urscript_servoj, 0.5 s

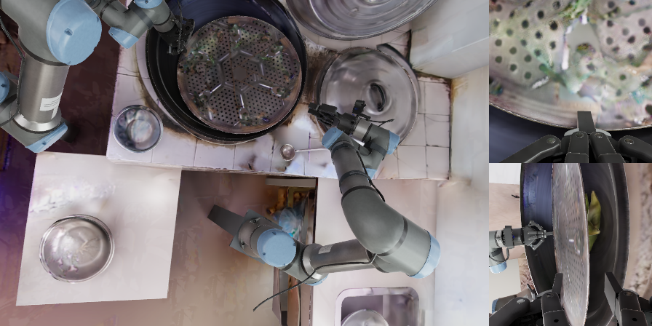R joints -91 -112 -119 -37 151 0, 508 -383 448, 3 88 -48, 1 -48 -88, 41. L joints -101 -120 -122 -17 64 65, 485 127 286, 9 -47 -88, -98 -18 0, 0. Camera 3 2 1551, 17 -23 -96, 47 -83 28
servoj([-1.5851, -1.9492, -2.0822, -0.6427, 2.6438, 0.0057]) # right
rq_move(137) # right
servoj([-1.7638, -2.1021, -2.1236, -0.2915, 1.1097, 1.1408]) # left
rq_move(255) # left

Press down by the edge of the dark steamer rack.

rq_move(136) # right
servoj([-1.7694, -2.1101, -2.1186, -0.2897, 1.1116, 1.1353]) # left
